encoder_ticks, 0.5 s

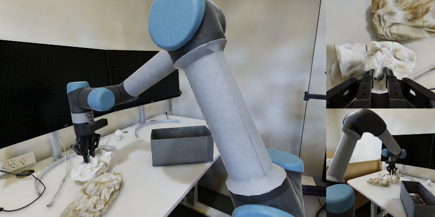R joints -187 -65 93 -118 -90 170, 637 61 99, 0 -1 -100, -7 100 -1, 18. Camera 54 494 441, 46 -86 -23, -89 -46 -5
-74,1308,3108,700,1021,3978,18

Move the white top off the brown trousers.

-72,1317,3123,682,1022,3980,0
